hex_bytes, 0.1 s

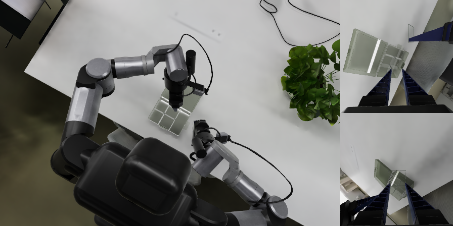R 92 1376 171, -6 87 49, -9 49 -87, 44. L 14 1348 253, 6 92 -40, -6 -39 -92, 32. Camera 1491, -1 99 17, 100 1 0

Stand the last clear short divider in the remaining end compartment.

7917A981C8AC7AC7429FD82C7FA7BE78483676AB0C
